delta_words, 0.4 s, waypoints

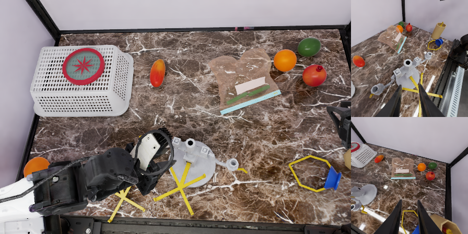R 315 556 259, -24 59 77, 96 0 30, 30. L -65 616 173, 69 57 44, 58 -8 -81, 33. Camera 850, -7 91 41, 100 7 0

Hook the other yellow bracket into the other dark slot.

R right 0 tipaway 0 L left 75 down 51 away 29 tipnear 29 ccw 18 tipleft 18 open 1
